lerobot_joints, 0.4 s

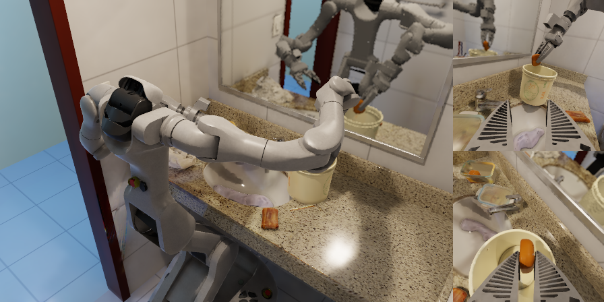R joints -8 -69 -66 -99 32 -58 59, 613 -277 235, 33 35 -88, 83 -55 9, 28. L joints 90 31 -6 -121 -26 42 -56, 491 46 202, 40 -87 -28, -87 -46 19, 73. Camera -623 -839 1087, 63 53 -56, 64 -77 0
{"right_j1.pos": -8.0, "right_j2.pos": -68.8, "right_j3.pos": -65.9, "right_j4.pos": -99.2, "right_j5.pos": 31.9, "right_j6.pos": -57.6, "right_j7.pos": 59.5, "right_grip.pos": 23, "left_j1.pos": 89.7, "left_j2.pos": 30.8, "left_j3.pos": -5.5, "left_j4.pos": -121.3, "left_j5.pos": -26.1, "left_j6.pos": 42.4, "left_j7.pos": -55.7, "left_grip.pos": 61}

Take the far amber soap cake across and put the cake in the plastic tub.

{"right_j1.pos": -18.5, "right_j2.pos": -57.1, "right_j3.pos": -72.0, "right_j4.pos": -90.4, "right_j5.pos": 23.8, "right_j6.pos": -57.4, "right_j7.pos": 51.0, "right_grip.pos": 17, "left_j1.pos": 89.7, "left_j2.pos": 30.8, "left_j3.pos": -5.5, "left_j4.pos": -121.3, "left_j5.pos": -26.1, "left_j6.pos": 42.4, "left_j7.pos": -55.7, "left_grip.pos": 62}
